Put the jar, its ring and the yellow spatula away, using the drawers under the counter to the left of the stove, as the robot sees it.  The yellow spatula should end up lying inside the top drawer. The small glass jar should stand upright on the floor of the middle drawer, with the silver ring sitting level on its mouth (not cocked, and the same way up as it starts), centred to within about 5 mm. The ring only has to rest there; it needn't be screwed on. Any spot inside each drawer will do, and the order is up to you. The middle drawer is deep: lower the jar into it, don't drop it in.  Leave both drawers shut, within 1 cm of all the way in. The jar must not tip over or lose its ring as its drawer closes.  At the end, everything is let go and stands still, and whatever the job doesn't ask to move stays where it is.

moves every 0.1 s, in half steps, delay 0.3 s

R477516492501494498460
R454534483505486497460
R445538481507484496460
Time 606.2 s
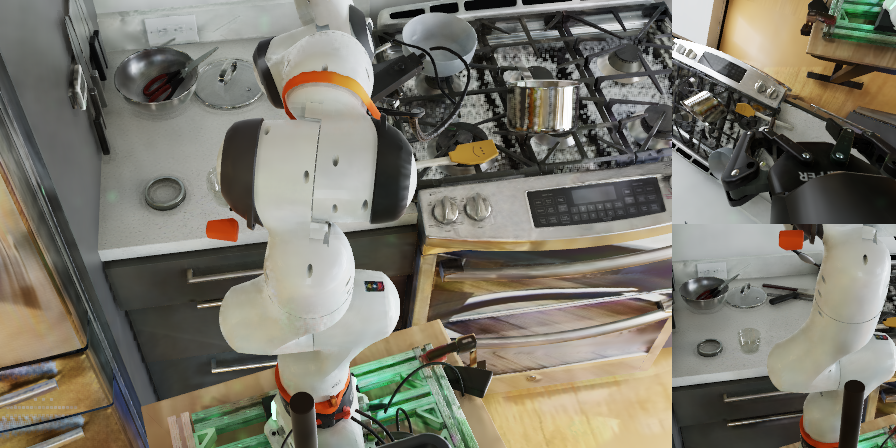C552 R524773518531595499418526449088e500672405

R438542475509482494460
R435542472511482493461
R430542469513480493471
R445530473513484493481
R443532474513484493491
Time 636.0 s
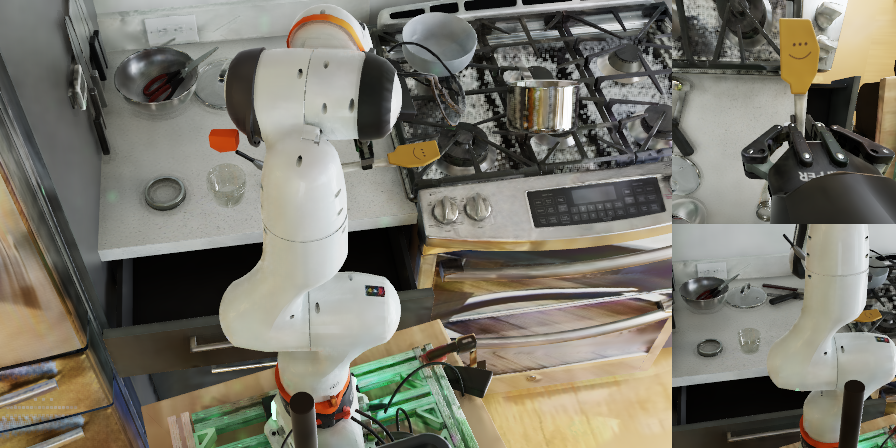C552 R520813537513599504516502401024e498678442

R441484435505502495490
R434486430505504495490
R447486440505502495490
R446486438505502497490
R446484436505502497490
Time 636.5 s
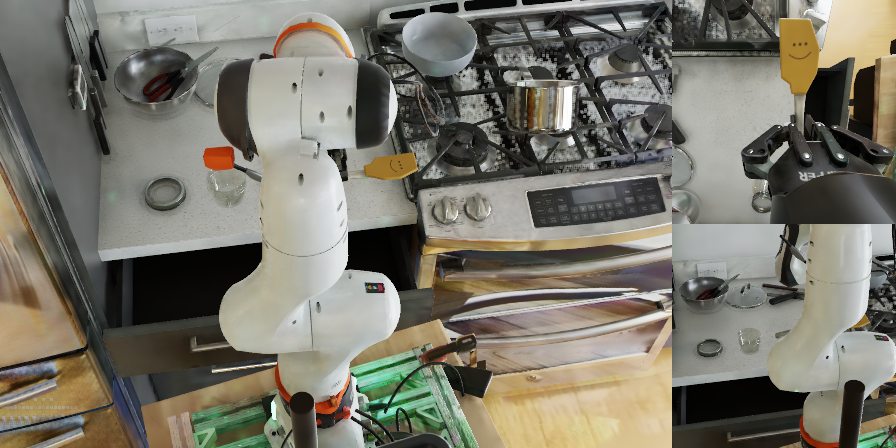C552 R507813529514599504513502401024e496675435

R437486432505504495490
R449486441503502495490
R447486440503502495490
R449486439503504495490
R441486433503504495490
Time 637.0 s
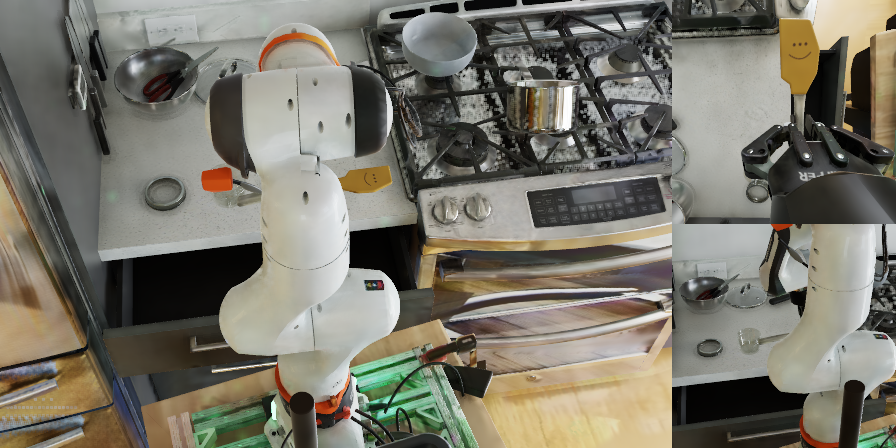C552 R494813520515599505511504401024e494673428

R456486441502502493490
R455492439502502493490
R455498437502504493490
R447502433502506493490
R461502444502504493490
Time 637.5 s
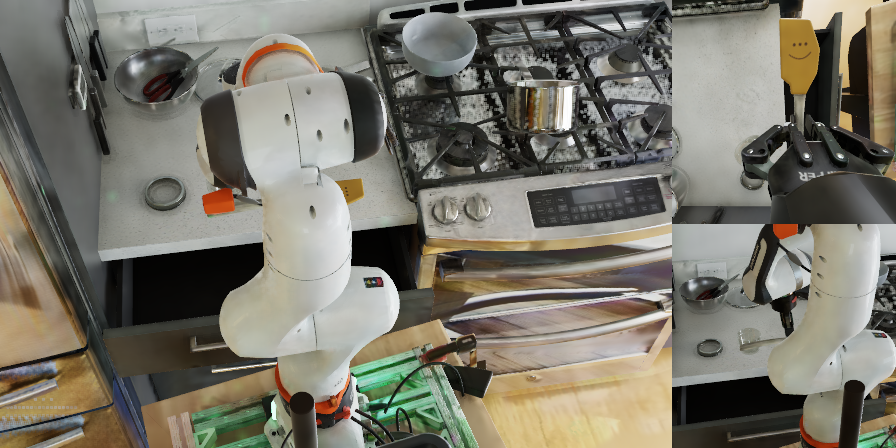C552 R481813513515599506509505401024e493672423

R462514448504504493490
R464526451504504493490
R458540451504504493490
R467536461505504495490
R473554468503504497490
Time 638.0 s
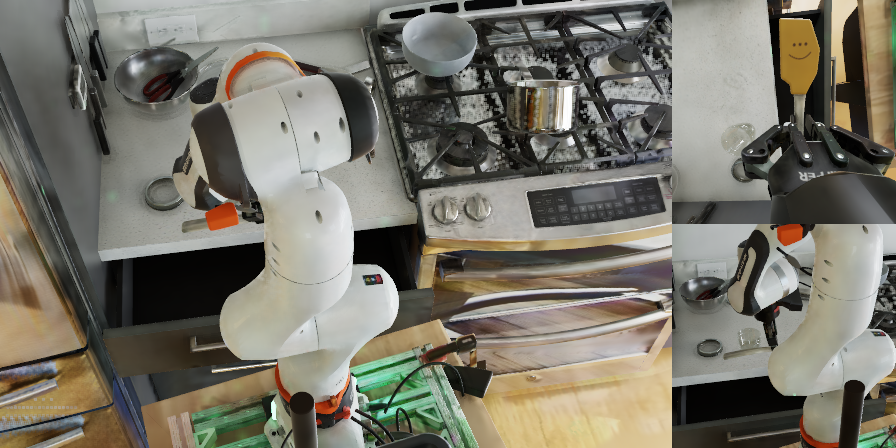C552 R468816504517598507505506400024e491672421

R479568476
R482584478504504499490
R487572481
R495580487502504499490
R499584496502504499490
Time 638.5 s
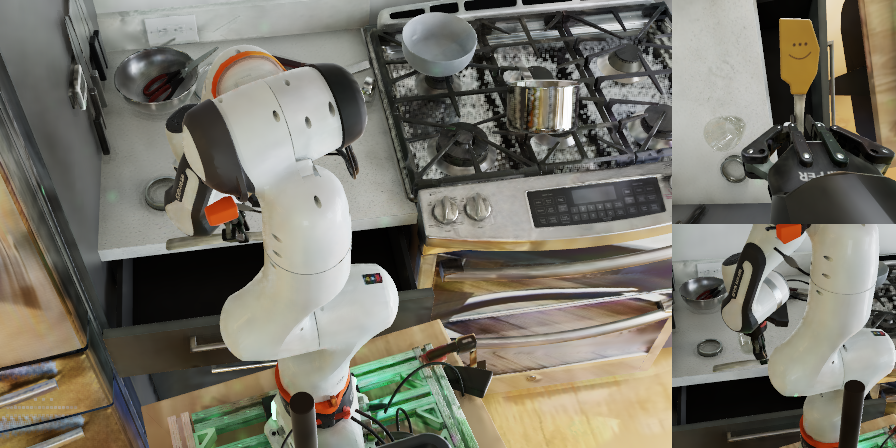C552 R460824498518598509502508400024e488673426

R503592503502506499490
R506578507
R509584510
R507590513501504498490
R507598513504504499490
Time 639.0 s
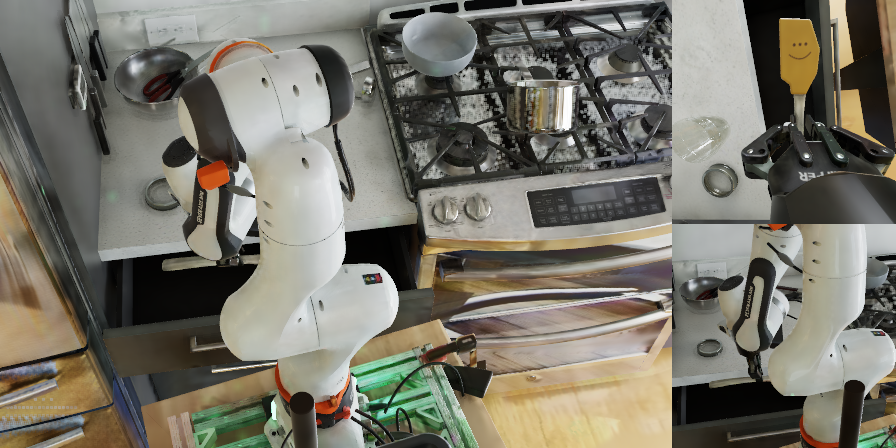C552 R457838495517598510499510400024e484678441

R509582510
R511586512
R512590513503502497490
R510596516505502497490
R512580513
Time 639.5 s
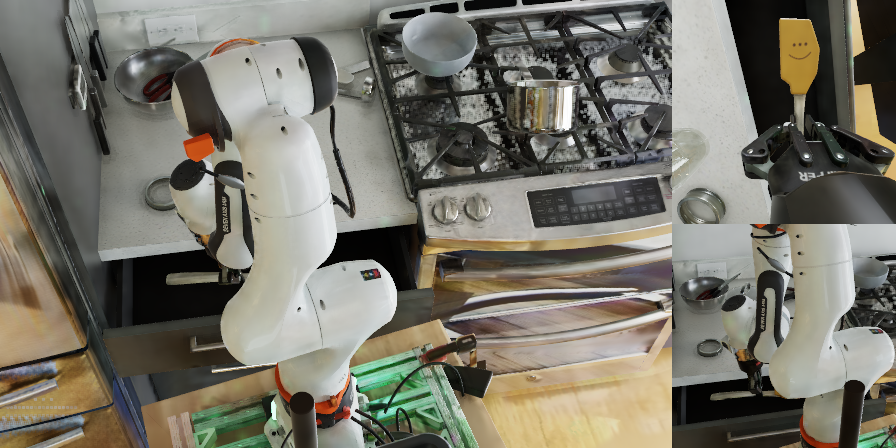C552 R457853494516598509496510401024e478688456

R512584513
R512586515504498499490
R513586517
R517580516
R517570516504498499490
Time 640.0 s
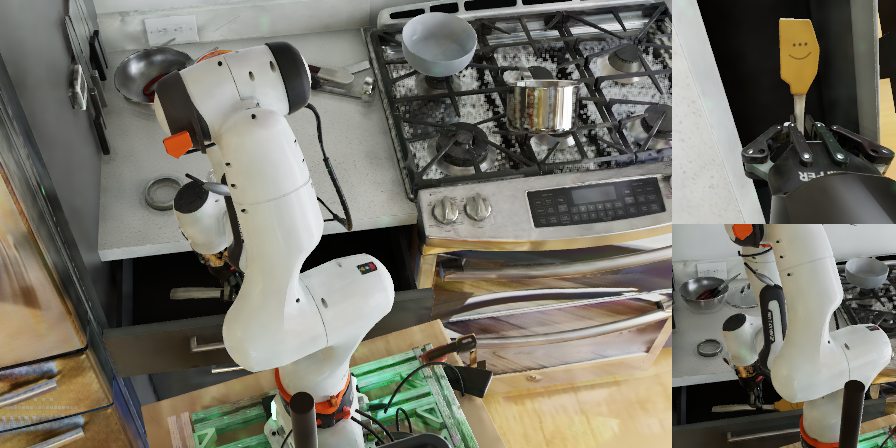C552 R456868494516598509493510401024e469700467

R515558517
R515544519
R515534517
R512526515
R511522512
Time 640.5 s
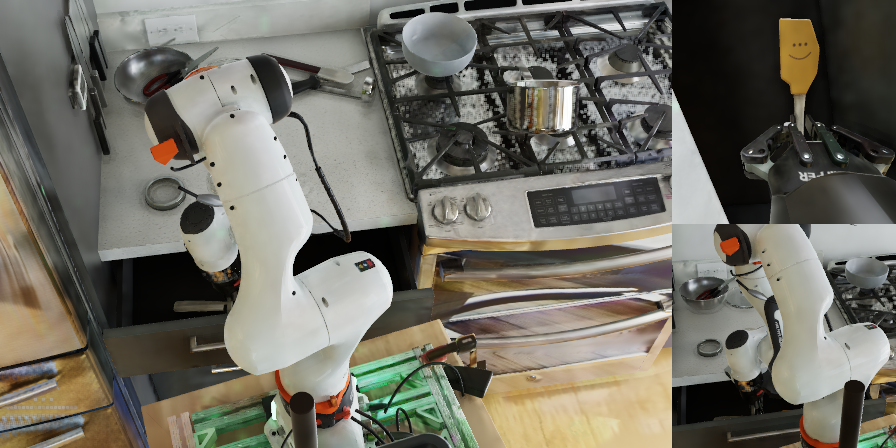C552 R456880495516598510492511401024e463712473

R511518512
R513518511
R516516512
R516512512
R518506512
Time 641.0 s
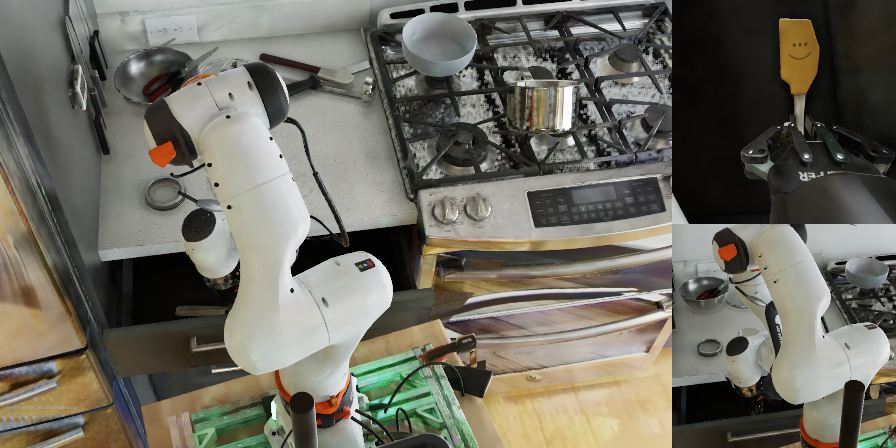C552 R456887495515598510492511401024e461719476

R518500512
R518496514
R518494514
R518494514
R518494512
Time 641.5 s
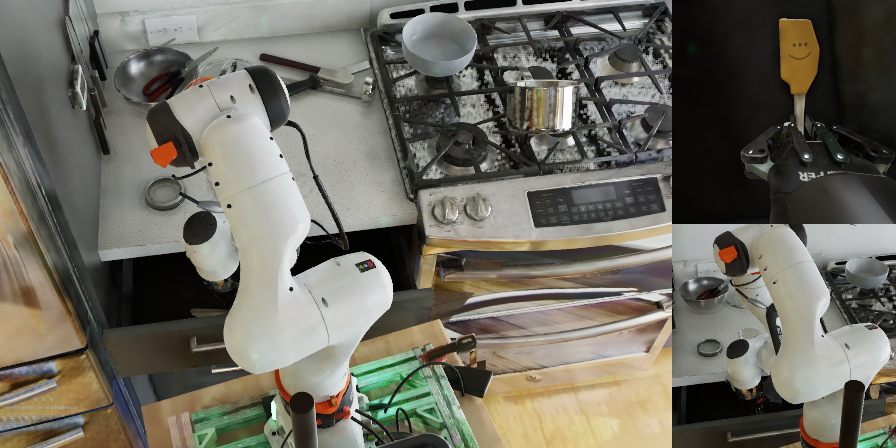C552 R456889495515598509492511401024e462721478

R515496509
R508496506
R503494503
R501494502
R498494501
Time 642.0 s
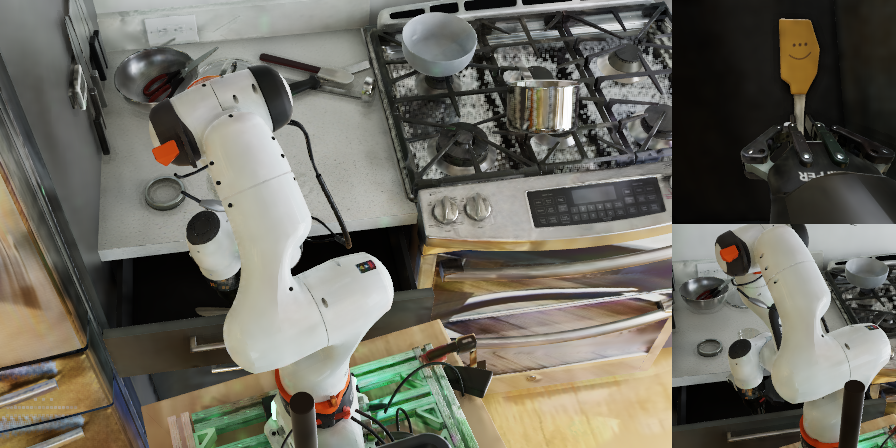C552 R458889496516598511494512401024e462721478

R498494501
R498496499
R499496498
R499498496
R501498496
R501498496
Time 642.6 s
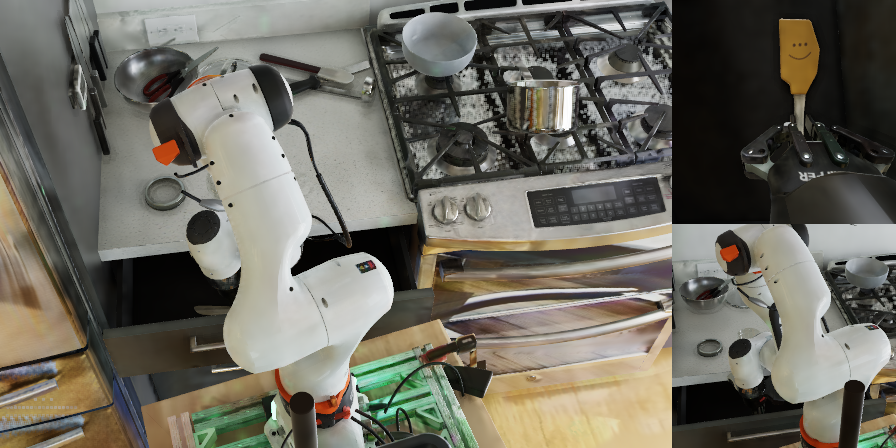C552 R458889497516598511494512401024e463721478

R501498496
R501498496
hold
hold
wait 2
R501500502501500502514
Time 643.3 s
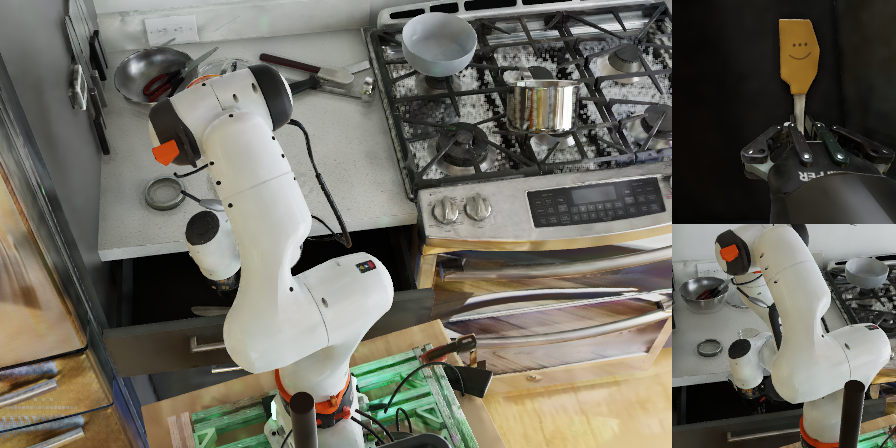C552 R458888497516598511494512401024e462720478

R500500500501500502513
R501500502499500502513
R501502502498502501505
hold
hold
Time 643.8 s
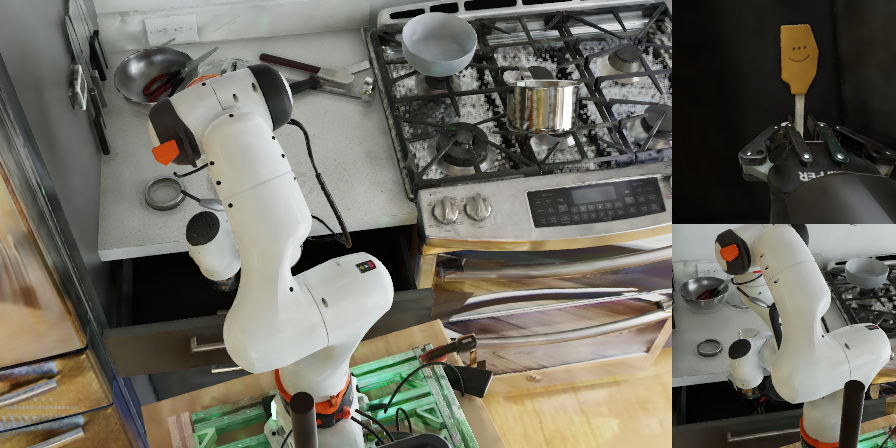C552 R458888497516598512494513401034e462720478

hold
hold
hold
R501504498
R501504496
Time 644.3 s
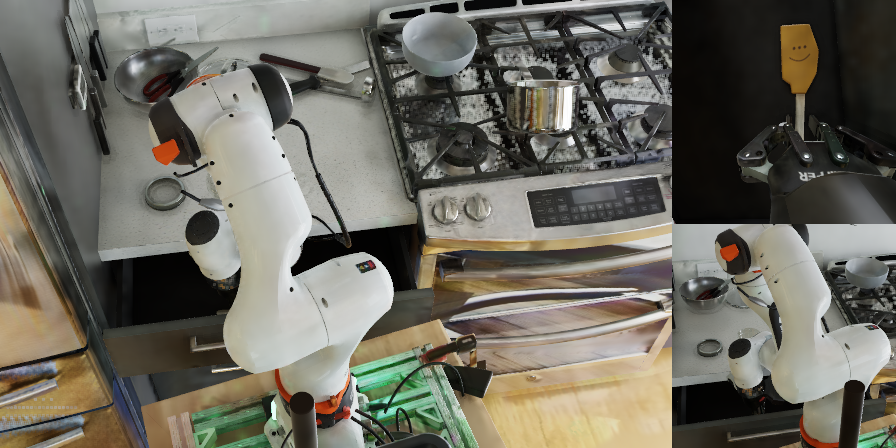C552 R458888497516598512493513401037e463720478

R501466496
R501430496499500496500
R500384494500500492500
R497346490501498489500
R492324469505494488500
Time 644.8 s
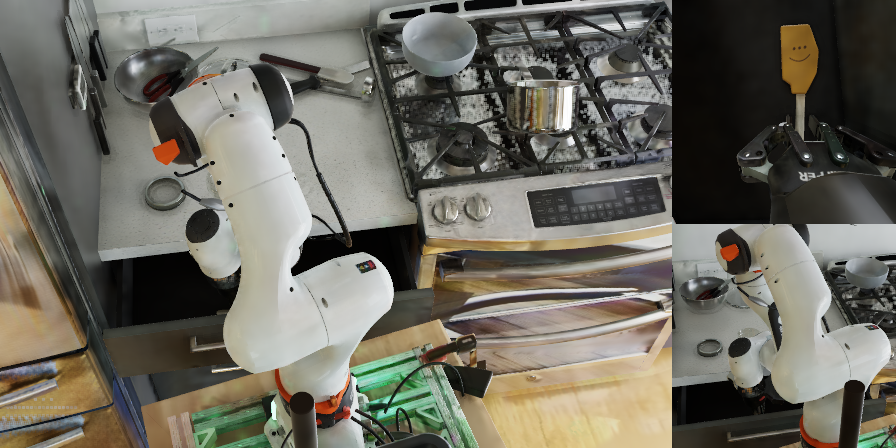C552 R458887497516598510493511401037e463718477

R501360465505492488500
R502360446505490486500
R502372437504488484500
R499374432506488484500
R499402449505490486500
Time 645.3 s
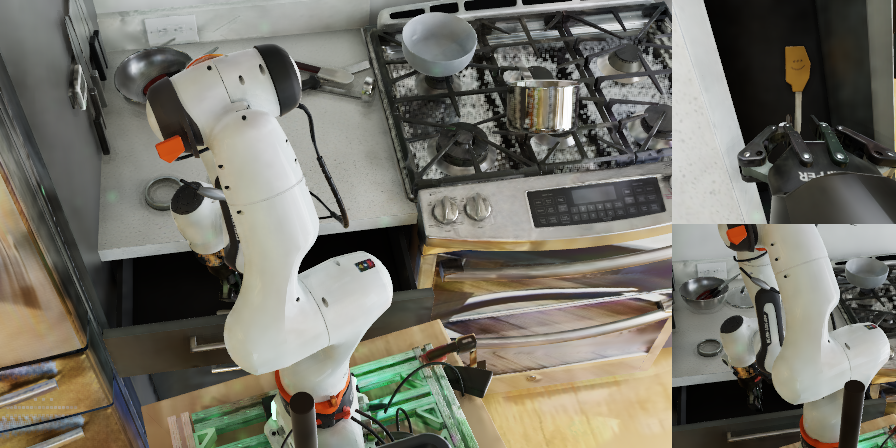C552 R456867496519598510494512401037e467700465

R504432468506494490500
R507460486504496493500
R507480494505498495500
R504490499
R502492501
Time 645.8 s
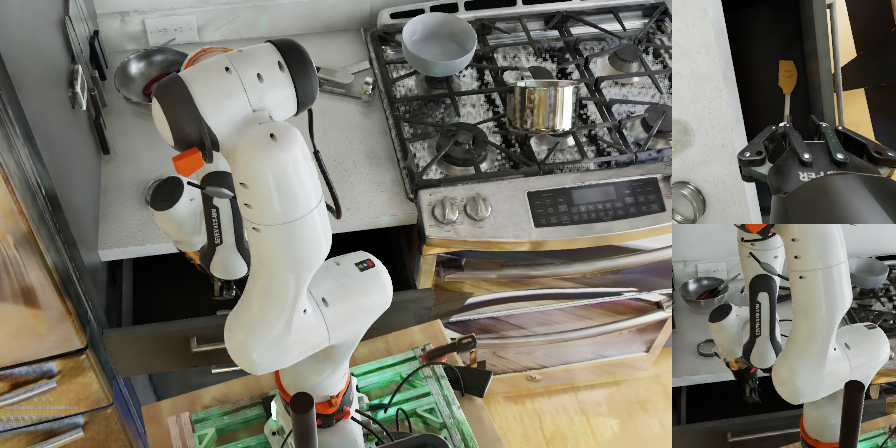C552 R455851488524596512500513401037e473685451

R499492502
R497492503
R495494503
R497496503
hold
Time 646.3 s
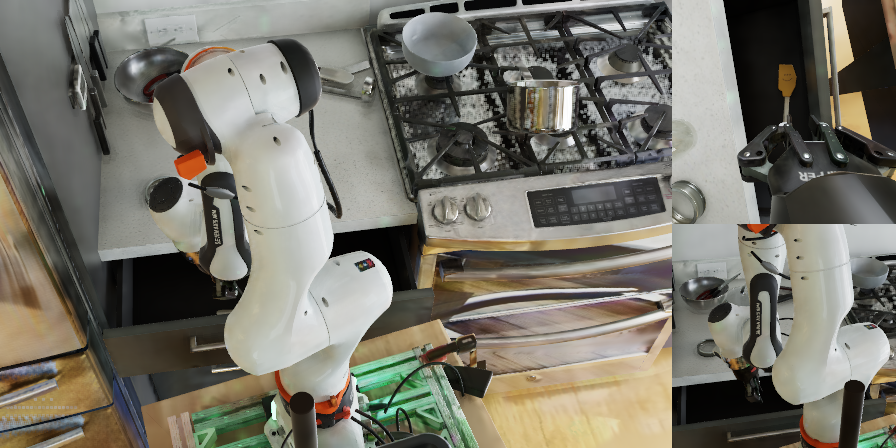C552 R457849487526596513501513401037e474684449

hold
hold
hold
hold
hold
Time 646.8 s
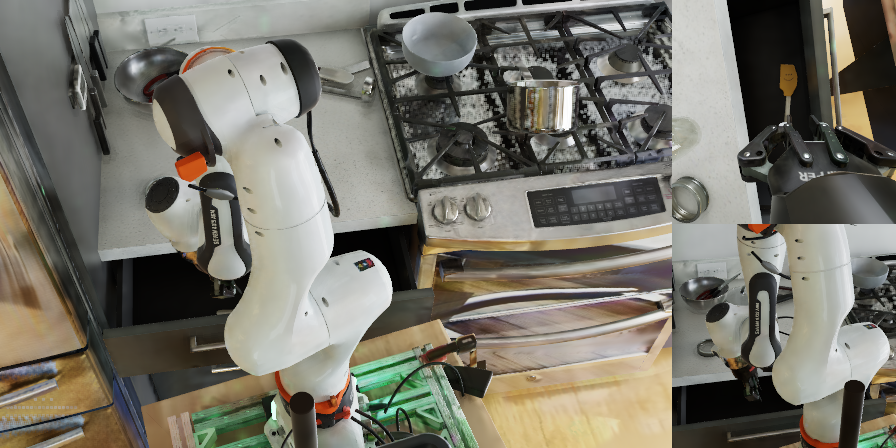C552 R456849487526596514501515401037e474683448

R490500471496496499464
R479500444493494498464
R477498436493492498467
R471494423493492496477
R468492417493494496488
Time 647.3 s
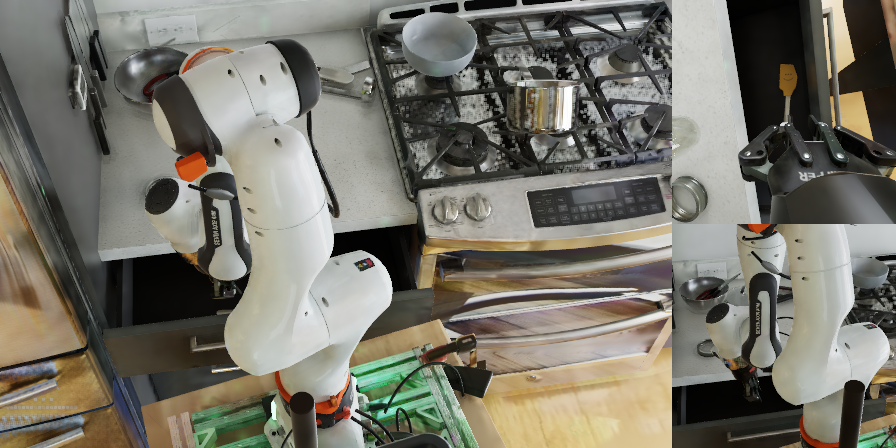C552 R455849486526596514502514401029e474683447

R466490410492494494500
R473490430493496496500
R475496430493494496500
R474504426491492496500
R470512417488490495500
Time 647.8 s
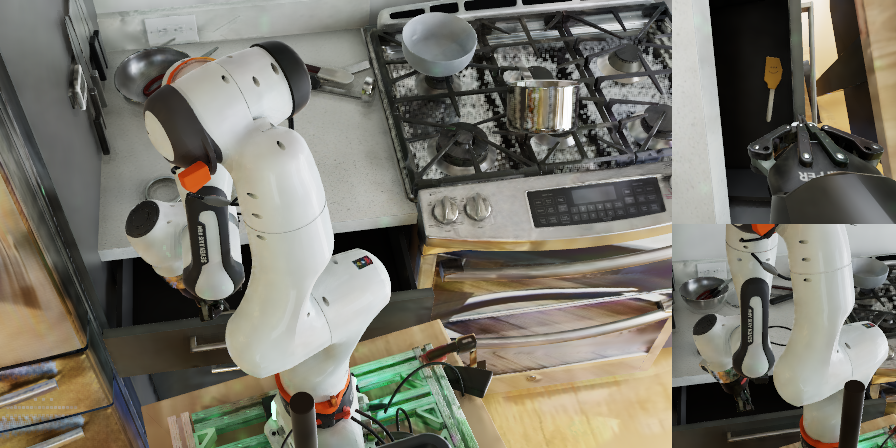C552 R450849472527595512509510401001e472682444

R477510436491494496500
R480536449493498496500
R486564462495502497500
R490576470495502497500
R489598480
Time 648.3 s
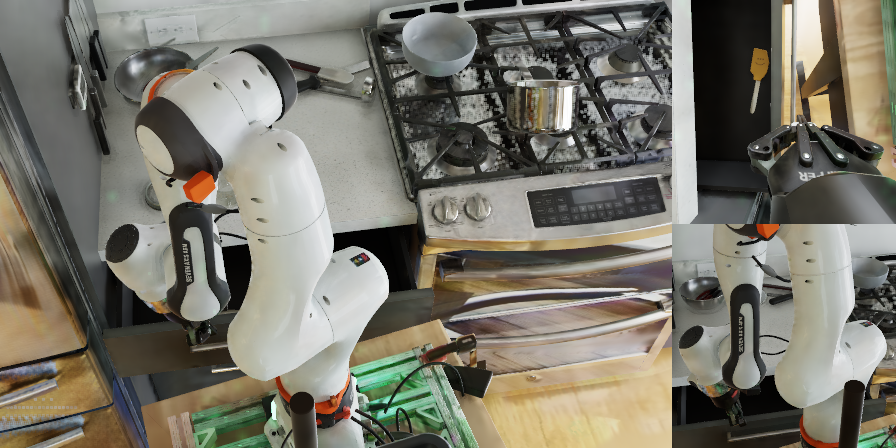C552 R445849459529595511515506401001e468682441

R485612491494502502500
R485602498493504504500
R486586510497504503500
R485566521501502502500
R481546532505502503500
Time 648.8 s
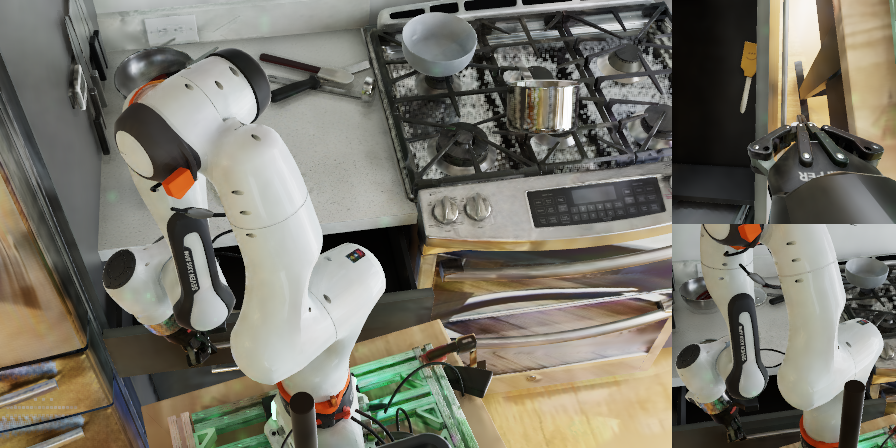C552 R445859454531594511516507402001e459689445

R481532536505500505500e475530517
R481522538508500506500e483522513
R485518543508500506500
R481516563512502505500
R480516580516502504500
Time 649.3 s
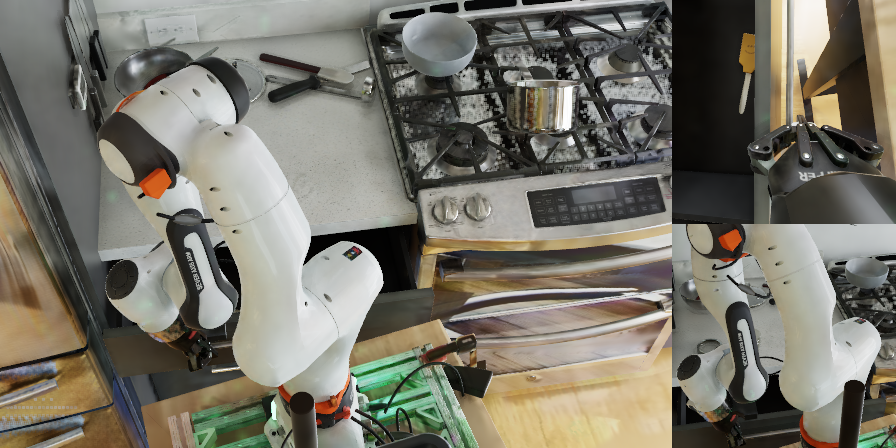C552 R444867457531594514515509402001e452697450

R477516601524502504500
R473516619528500505500
R473516631532500504500
R472514638534500503500
R476514612528500503500
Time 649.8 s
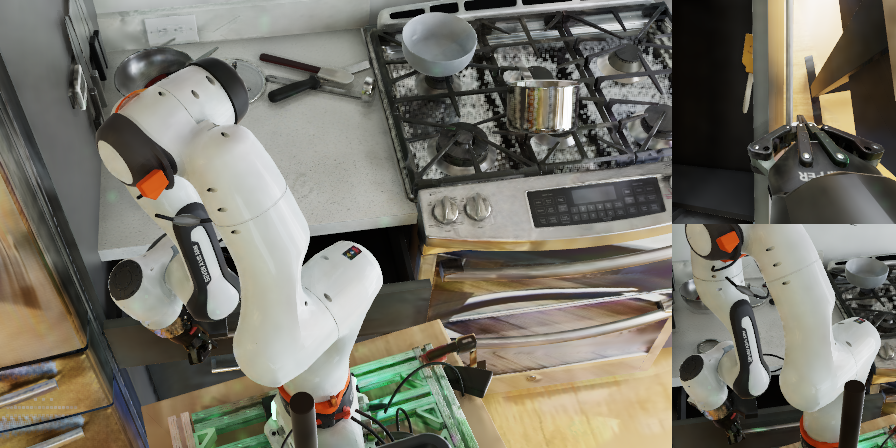C552 R443867464528594521514517402001e451697451

R475514610528498503500
R477514607528498503500
R485516583521498501500
R484518587521500501500
R484518587521500501500
